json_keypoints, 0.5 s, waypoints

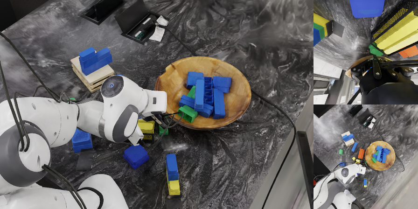R 440 52 68, 45 -25 -86, 48 88 0, 0. Camera -258 -250 1070, 58 27 -77, 43 -90 0
{"arm": {"points": [385.3, 82.2, 171.1, 434.7, 43.5, 68.3, 444.3, 61.1, 68.2]}}

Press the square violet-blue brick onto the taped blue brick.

{"arm": {"points": [394.6, 87.6, 162.4, 444.0, 49.8, 59.3, 453.6, 67.5, 59.4]}}
